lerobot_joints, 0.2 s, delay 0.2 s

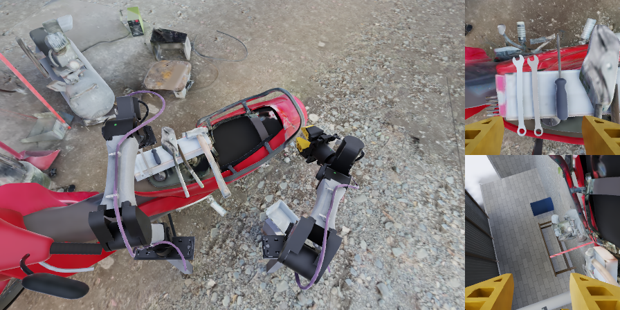R joints -32 60 37 3 -60 88, 316 -258 863, 86 48 -16, -26 15 -95, 38. L joints 9 76 78 -62 -10 -13, 307 306 845, 46 25 -85, 42 -91 -4, 54. Camera -190 -12 1544, 53 -1 -85, -1 -100 0
{"right_j1.pos": -32.0, "right_j2.pos": 59.6, "right_j3.pos": 37.3, "right_j4.pos": 3.4, "right_j5.pos": -60.0, "right_j6.pos": 88.4, "right_grip.pos": 41, "left_j1.pos": 9.3, "left_j2.pos": 75.7, "left_j3.pos": 78.4, "left_j4.pos": -62.3, "left_j5.pos": -10.0, "left_j6.pos": -12.6, "left_grip.pos": 58}

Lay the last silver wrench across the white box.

{"right_j1.pos": -32.0, "right_j2.pos": 59.6, "right_j3.pos": 37.3, "right_j4.pos": 3.4, "right_j5.pos": -60.0, "right_j6.pos": 88.4, "right_grip.pos": 41, "left_j1.pos": 3.5, "left_j2.pos": 77.1, "left_j3.pos": 86.0, "left_j4.pos": -72.8, "left_j5.pos": -14.2, "left_j6.pos": -20.4, "left_grip.pos": 64}
